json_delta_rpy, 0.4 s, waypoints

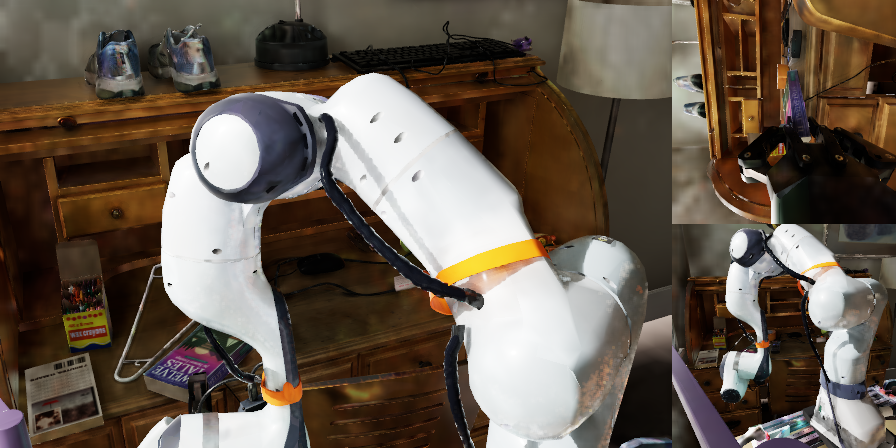R 541 137 20, 91 -42 -7, -7 2 -100, 30. Camera -272 450 715, 73 -53 -43, -58 -81 0

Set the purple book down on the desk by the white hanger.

{"arm": {"position": {"x": 7.5, "y": 4.5, "z": 0.9}, "rotation": {"roll": 0.0, "pitch": -2.1, "yaw": 0.5}, "grip": 0.00}}
